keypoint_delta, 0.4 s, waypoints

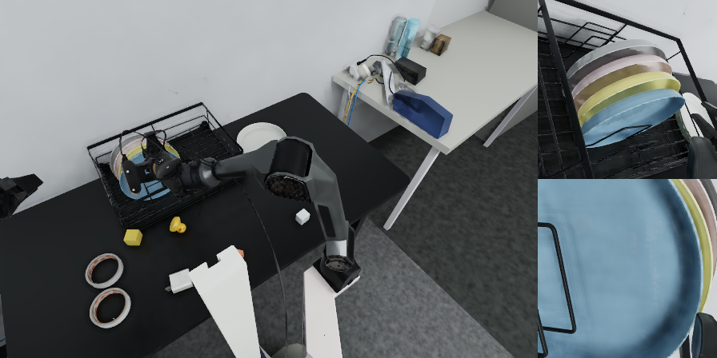R -314 589 543, -55 44 71, -14 -88 45, 13. L -476 478 358, 24 39 89, 72 -69 11, 23. Camera 802, 0 79 61, 100 0 0

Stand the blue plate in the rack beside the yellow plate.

R530440482500505497499497502 L500500500503497500497503499
